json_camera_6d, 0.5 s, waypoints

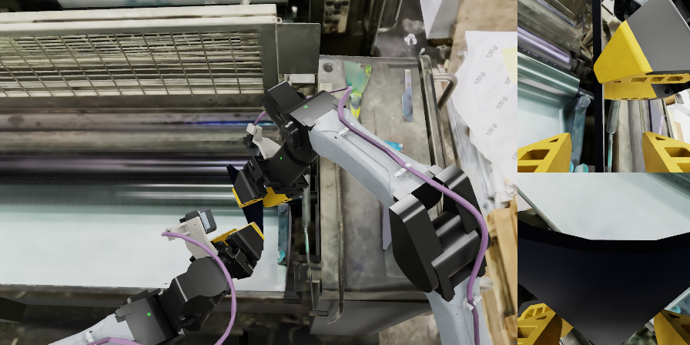R -7 52 807, -54 63 56, 73 4 68, 56. L -28 104 769, 43 -58 69, 67 -31 -68, 43. Camera 854, -8 -43 -90
{"right": {"position": [-0.007, 0.052, 0.807], "rotation": [-0.406, -0.776, 0.482, 0.734, 0.037, 0.678], "gripper": 0.056}, "left": {"position": [-0.028, 0.104, 0.769], "rotation": [-0.607, -0.753, -0.254, 0.668, -0.310, -0.677], "gripper": 0.043}}

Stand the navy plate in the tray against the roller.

{"right": {"position": [-0.006, 0.050, 0.805], "rotation": [-0.404, -0.775, 0.486, 0.739, 0.037, 0.673], "gripper": 0.016}, "left": {"position": [-0.028, 0.104, 0.769], "rotation": [-0.607, -0.753, -0.255, 0.669, -0.310, -0.675], "gripper": 0.044}}
